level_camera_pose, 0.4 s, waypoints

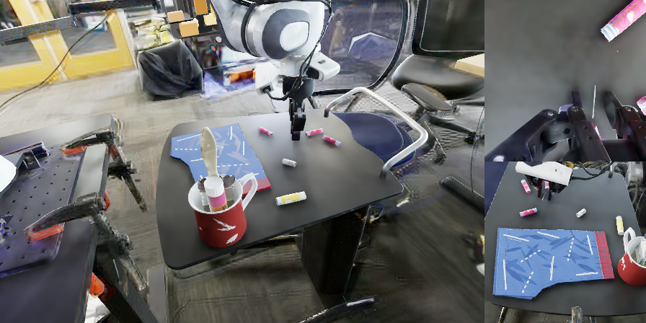R 110 401 626, -2 100 -1, 4 1 100, 28. Camera 414, -5 61 79, 100 9 0
R528600406498600499504501600028

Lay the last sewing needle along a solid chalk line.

R529602407500600499504501600028
